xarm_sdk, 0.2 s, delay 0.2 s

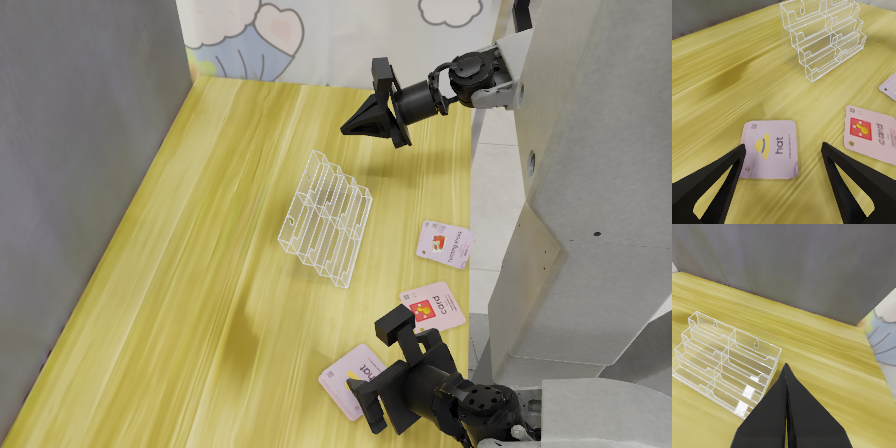R 359 -185 130, 90 19 -39, 27 -95 15, 0. L 276 180 43, 56 -55 -62, -71 -70 -2, 89. Camera 290 517 740, 8 -63 -77, -99 -12 0
right.set_servo_cartesian([359.0, -185.0, 130.1, 158.3, -65.3, 35.7])
right.set_gripper_position(0)
left.set_servo_cartesian([276.0, 179.9, 42.6, -178.3, -51.8, -46.5])
left.set_gripper_position(840)

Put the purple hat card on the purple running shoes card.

right.set_servo_cartesian([358.9, -184.8, 130.0, 158.2, -65.2, 35.8])
left.set_servo_cartesian([281.0, 186.0, 38.3, -178.2, -51.8, -46.1])
left.set_gripper_position(850)
